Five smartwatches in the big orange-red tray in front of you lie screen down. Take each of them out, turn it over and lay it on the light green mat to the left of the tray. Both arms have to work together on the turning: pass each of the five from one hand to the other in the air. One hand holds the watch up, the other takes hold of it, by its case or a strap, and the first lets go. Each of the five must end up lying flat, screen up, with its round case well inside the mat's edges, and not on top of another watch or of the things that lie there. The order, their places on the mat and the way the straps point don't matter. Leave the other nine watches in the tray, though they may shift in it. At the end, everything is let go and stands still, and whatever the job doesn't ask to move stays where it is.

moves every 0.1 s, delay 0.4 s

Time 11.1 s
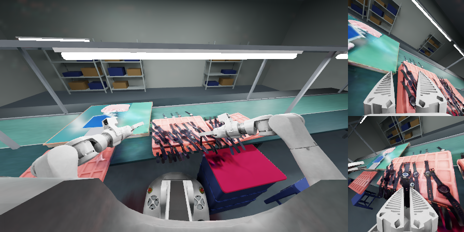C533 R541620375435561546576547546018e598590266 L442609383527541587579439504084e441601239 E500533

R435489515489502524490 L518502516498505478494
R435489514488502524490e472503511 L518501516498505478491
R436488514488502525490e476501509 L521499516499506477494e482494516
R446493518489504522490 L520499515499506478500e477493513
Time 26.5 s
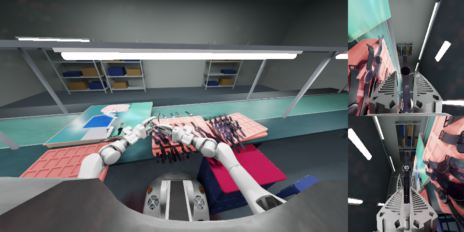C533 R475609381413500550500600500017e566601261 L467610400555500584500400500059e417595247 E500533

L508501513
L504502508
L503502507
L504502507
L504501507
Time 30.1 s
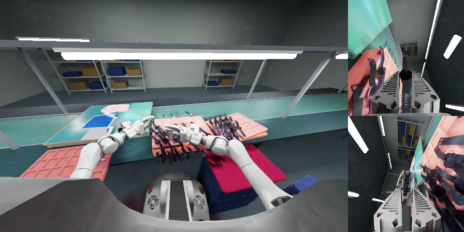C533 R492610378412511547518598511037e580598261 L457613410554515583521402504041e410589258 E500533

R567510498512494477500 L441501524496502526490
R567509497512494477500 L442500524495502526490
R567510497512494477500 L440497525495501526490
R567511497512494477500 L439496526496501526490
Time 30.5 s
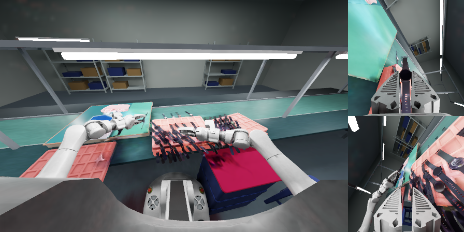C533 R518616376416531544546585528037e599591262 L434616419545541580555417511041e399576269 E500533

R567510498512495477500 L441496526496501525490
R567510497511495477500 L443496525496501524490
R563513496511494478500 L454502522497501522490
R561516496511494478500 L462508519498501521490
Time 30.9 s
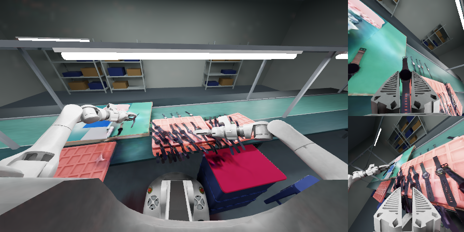C533 R546620376425549544566560545037e615579260 L411621427527561574582445515041e394561283 E500533

R554522495509494480500e508489481 L476520514498501518490
R547528493508495482500e502498482 L487528510498501515490
R534526496507496487500 L497531505498501511490
R524527495505497490500 L501530503499500508490
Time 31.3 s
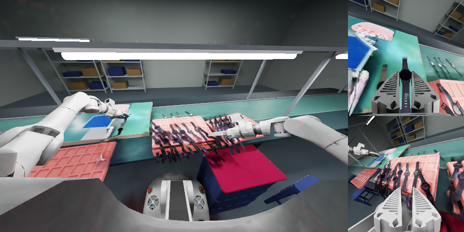C533 R573624377440563549577527558037e624568253 L391626435505572569596478516041e396549295 E500533

R516521496503498493500 L501523501499500506490
R510517496502499495500 L502519499499500504490
R505509498e496506497 L500509500
R500505498e497506499 L501504499
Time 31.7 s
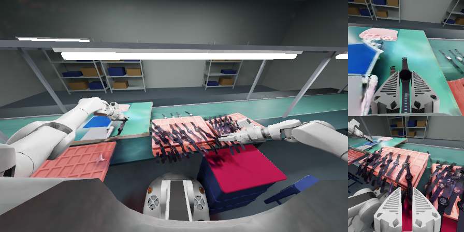C533 R589633376452570553577504564037e626566248 L387637438493574567599496515041e400549300 E500533

R498500499
R498499500
hold
hold
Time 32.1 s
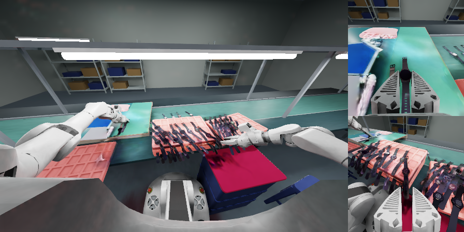C533 R592638375455571554576500565037e625567246 L387642437491574567599499515041e402551301 E500533

hold
hold
hold
R499507503500499500500 L501507500
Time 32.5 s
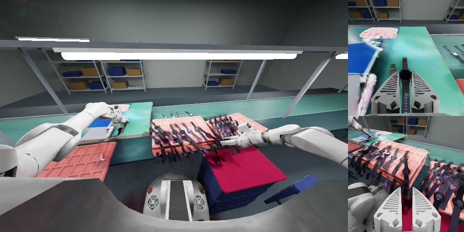C533 R591638375454571554576500565037e625568246 L387642437490574567599499515041e402552301 E500533

R497513505 L500513500
R497512507 L500514500
R498505506 L500507501
R499505505 L500505501
R498508504500499500500 L499506501
R498508504 L499506501
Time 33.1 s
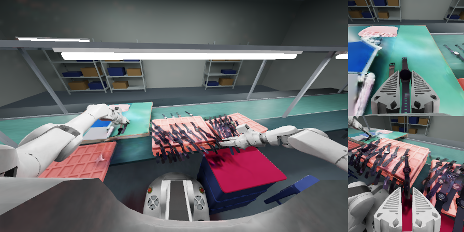C533 R590642376454571553575500566037e624569247 L388646437490574566599499515041e403552302 E500533

R499504504 L500504501
R498505502 L500504501
R498506502 L500505500
R498507502 L499505500
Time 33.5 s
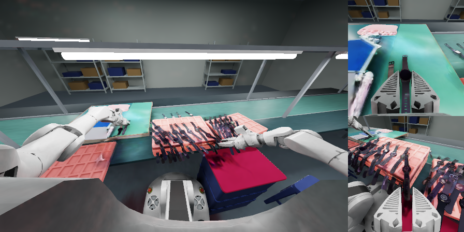C533 R590645377454571553575500566037e623571249 L388649437490574566599499515041e404553303 E500533

R498504502 L499503500
R499502501500499501471 L499501501500500501514
R500501500500499501471 L500499501500500501512
R500501500500500500486 L499499501500500500509
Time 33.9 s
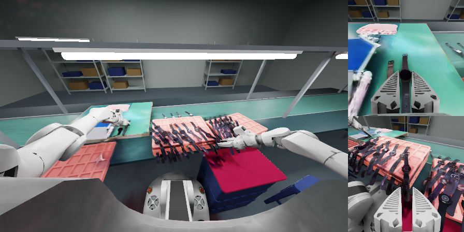C533 R589647378454571553575500566037e622572250 L388651437490574567599499515041e405553303 E500533

R499501500500500500492
R499501499500500500492
R499501499500500500492
hold
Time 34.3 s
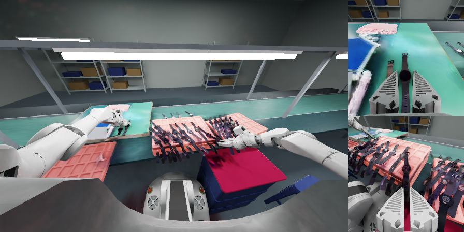C533 R589647379453571553575500567017e622572251 L388651437490574567599500515051e405553304 E500533

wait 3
R499496499 L500496500
R499491499 L500491500
R499479500499501503490 L500479499500500496508
R500470500497501505490 L500470498501499492508
R496461500495502508490 L505460497503499488505
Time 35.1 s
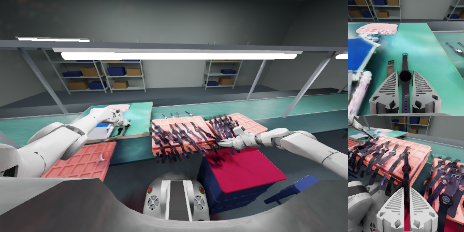C533 R589647378453571553575500567017e622572251 L388651438490574567599499515051e405552303 E500533

R493451502494503511490 L512457494503499485500
R483452503492504515490 L523463488503499481500
R475456504490505518490 L533468484503499478500
R465466506489506520490e488513525 L546482478503500478500
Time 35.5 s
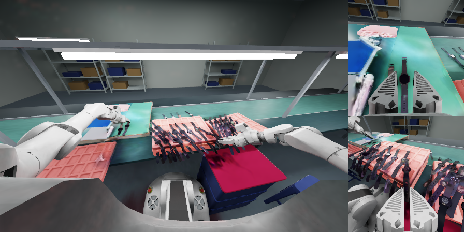C533 R587636378448569551576509565017e624569252 L389638438498573569598488516059e401551300 E500533

R455475507489506522490e481521525 L557492475503500478500
R444483507489506524490 L566501471503500478500e507548464
R442488508488507523490 L570503470503500477500e515552464
R439491506488506523490 L575506469502501476500
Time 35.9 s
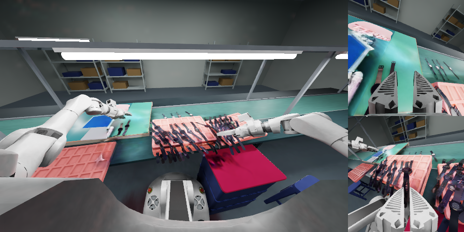C533 R577620378436562545574535557017e622570259 L402621435518565574589458515059e395555290 E500533

R438491505488505523490 L573503471503500476500
R438491505488506524490 L570498474504499476500
R439490506488506524490e464523506 L569497474504499476500
R438491505488506524490e465520501 L568495474504499476500
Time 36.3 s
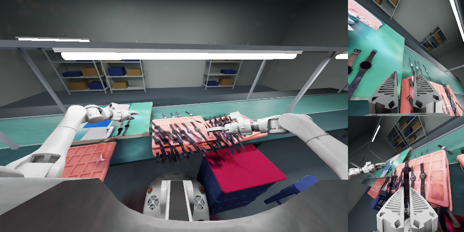C533 R554616381422546543562566542017e611580267 L428618425537551578571430512059e399572276 E500533

R443493507488507522490 L568492474504499475500
R441494505488506523490 L566492475504499475500e545531469
R442493505488506523490 L565492476504499476500e548526471
R451494504490505519490e469512491 L555493480504499480500
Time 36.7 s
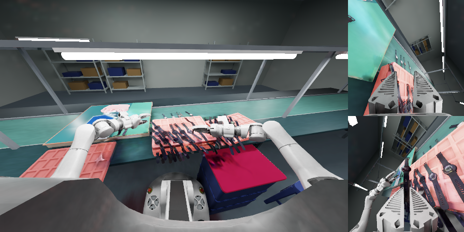C533 R529613383414526544539589524017e595590270 L456615416549531581544410508059e411588264 E500533

R459496503492504516490e477508490 L546494482503499483500
R477499505494504510490 L530496488502499488500
R482499503496502508490 L520498491501499492500
R491499501498501504490 L509500496500499496500
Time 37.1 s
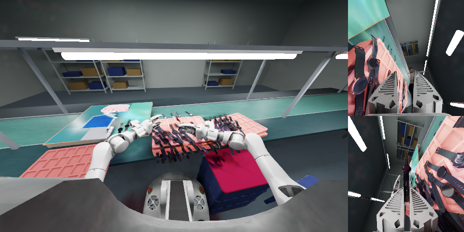C533 R505610384412507547511599506017e580597268 L481611407555509583513401502059e426598253 E500533

R498499501 L503501498
R501498501
R502498502
R502498502
